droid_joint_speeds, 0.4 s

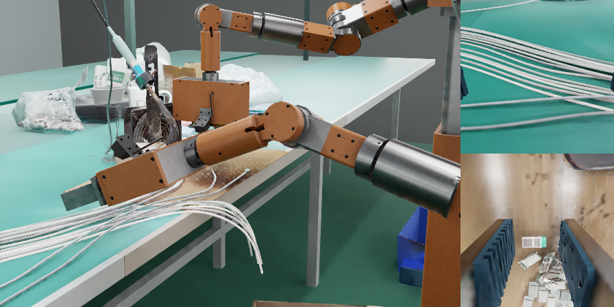R joints 155 -95 -134 -45 37 100 -55, 535 -90 20, 0 1 -100, 100 -2 0, 28. L joints -65 -88 102 -129 22 39 -18, 462 404 90, 92 2 -39, 2 -100 -2, 88. Camera -42 1061 338, 41 -88 -24, -91 -42 0

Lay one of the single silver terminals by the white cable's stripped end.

[-0.06, -0.05, 0.18, 0.04, -0.20, 0.00, -0.09, 0.68, 0.00, 0.00, 0.00, 0.00, 0.00, 0.00, 0.00, 0.00]
